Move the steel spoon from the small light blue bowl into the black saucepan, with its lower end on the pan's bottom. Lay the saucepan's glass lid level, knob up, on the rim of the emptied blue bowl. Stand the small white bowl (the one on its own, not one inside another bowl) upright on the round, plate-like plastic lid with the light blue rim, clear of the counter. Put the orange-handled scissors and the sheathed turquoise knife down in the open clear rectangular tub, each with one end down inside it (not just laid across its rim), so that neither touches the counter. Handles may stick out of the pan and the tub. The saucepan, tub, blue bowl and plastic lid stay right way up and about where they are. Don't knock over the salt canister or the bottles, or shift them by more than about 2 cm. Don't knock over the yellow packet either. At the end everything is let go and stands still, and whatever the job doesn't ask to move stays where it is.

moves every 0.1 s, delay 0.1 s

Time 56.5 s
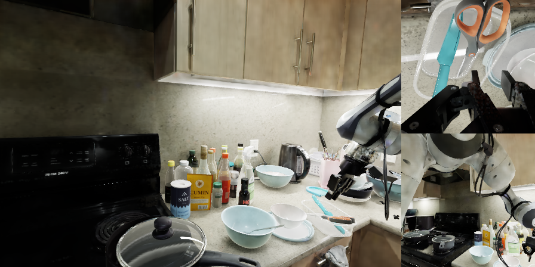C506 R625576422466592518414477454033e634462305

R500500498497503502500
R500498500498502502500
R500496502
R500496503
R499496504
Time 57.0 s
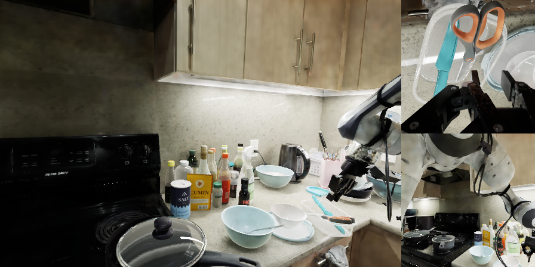C506 R625577420466592517413475457033e634462305

R498496504
R498497503
R499499502
hold
hold
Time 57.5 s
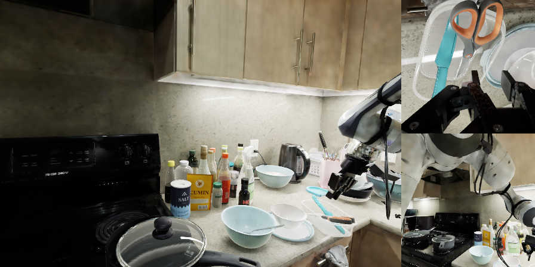C506 R625576421465592517413475457033e633462305

R491500501e497500501
R467495500499497498500e489498500
R430487498499493497500e477495497
R389477492499488494500e464492493
R354467479499484491500e452488486
R390473479500488491500e462489486
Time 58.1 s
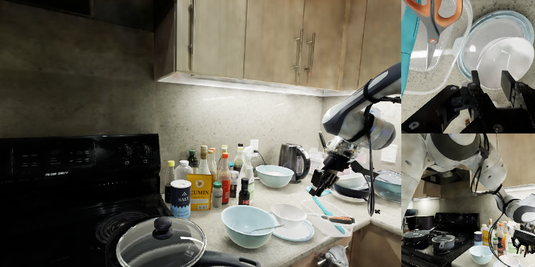C506 R597571420464592512418474449033e627461304

R380468464501487490500e459487478
R370465447502485488500e459486472
R404474455502488490500e469489477
R383468437504487490500e466488470
R375463418507485490500e467487463
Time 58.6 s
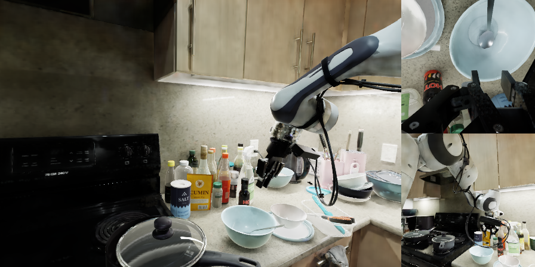C506 R546559405469595507426481435033e612457297

R409472435506489491500e476490470
R401467417508488492500e477489464
R406465406509488492500e481489461
R435475429508491493500e487492470
R434472419509491495500e489492467
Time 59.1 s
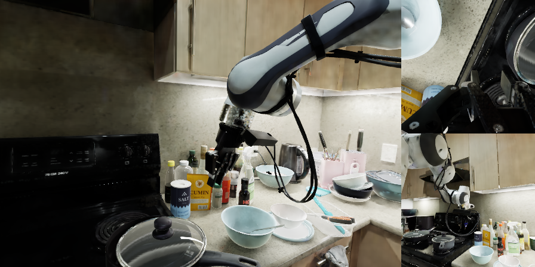C506 R502546372475596508437490423033e602454286

R444473421509491496500e493492469
R451475424509492497500e495493471
R465481440508494497500e497495477
R484488468506496497500e500496485
R499496491505498497500
